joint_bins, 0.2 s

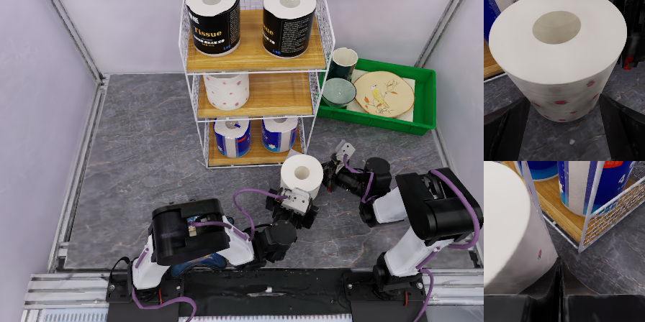R joints 8 96 15 67 -42 -10, 314 -149 66, 62 77 -18, 78 -63 -2, 0. L joints -78 117 44 65 -54 -4, 227 -93 77, 91 -40 -10, -40 -92 -3, 76. Camera -155 24 956, 49 3 -87, 0 -100 -3

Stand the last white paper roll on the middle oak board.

148 82 135 87 168 140 2 137 90 109 120 157 139 230
